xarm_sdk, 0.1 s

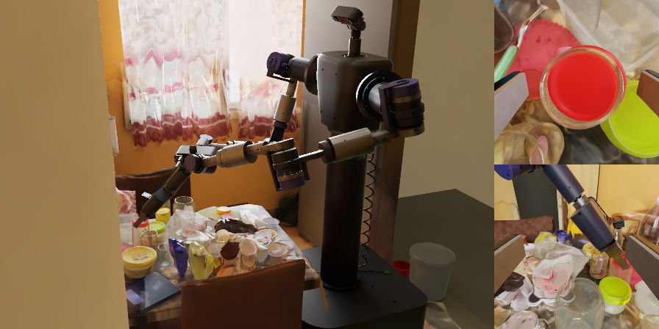R 566 -124 249, 47 88 -7, 88 -47 0, 78. L 769 -4 120, 52 -38 -76, -59 -81 0, 78. Camera 978 1677 932, -32 -88 -34, -94 34 0
right.set_servo_cartesian([566.1, -124.5, 248.5, 177.3, -86.0, 64.3])
right.set_gripper_position(741)
left.set_servo_cartesian([769.1, -4.3, 119.7, 179.8, -40.3, -35.9])
left.set_gripper_position(740)

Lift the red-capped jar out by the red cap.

right.set_servo_cartesian([532.4, -71.7, 250.1, 183.8, -85.7, 57.9])
right.set_gripper_position(740)
left.set_servo_cartesian([772.8, -8.2, 110.6, 179.7, -40.4, -35.4])
